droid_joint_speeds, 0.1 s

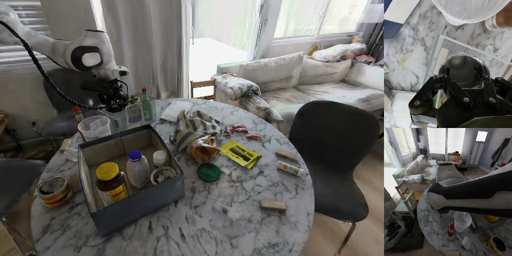R joints 49 42 -37 -91 29 126 -18, 657 223 104, 0 0 -100, -34 94 -1, 56. Camera 230 -506 551, 67 47 -57, 57 -82 0

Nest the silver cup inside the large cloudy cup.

[-0.01, -0.01, 0.02, -0.02, 0.01, 0.02, -0.01, 0.00]
